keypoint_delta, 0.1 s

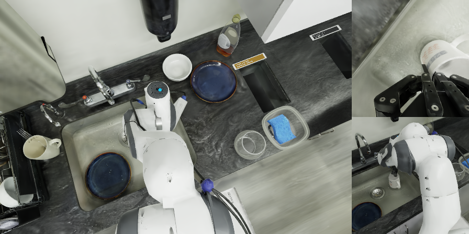R -88 946 281, -8 100 3, -44 -1 -90, 6. Camera 884, 0 96 28, 100 0 0

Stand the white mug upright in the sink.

R497509501494500492499500504
